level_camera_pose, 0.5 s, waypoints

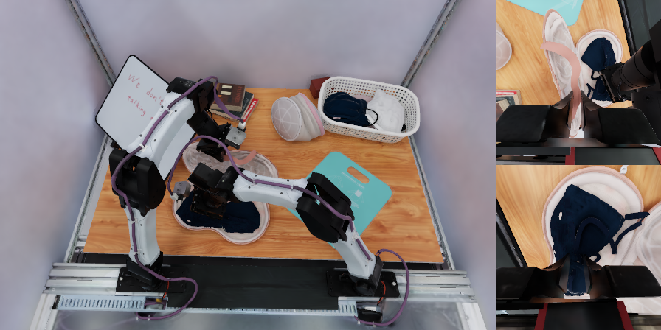R -123 919 379, -45 89 7, 10 -2 99, 29. L -82 773 491, 54 80 -27, -41 -2 -91, 11. Camera 955, -1 86 51, 100 1 0
R469730345455589507510498599029 L480693373554580473459498409011

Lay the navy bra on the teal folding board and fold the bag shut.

R471715344456590505510499599000 L480693373554579473459498409000
